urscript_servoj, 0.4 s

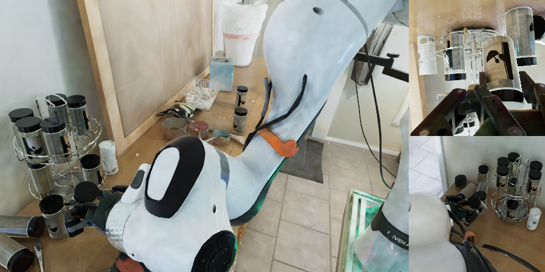R joints 24 23 21 -119 -106 122 141, 594 355 108, 90 -21 -39, 25 97 5, 42. Camera 223 605 520, 38 -76 -53, -88 -47 6
servoj([0.4250, 0.4020, 0.3691, -2.0789, -1.8424, 2.1232, 2.4526])
rq_move(132)

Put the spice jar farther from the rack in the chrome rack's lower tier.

servoj([0.4649, 0.4064, 0.3375, -2.1142, -1.9627, 1.9794, 2.5574])
rq_move(247)
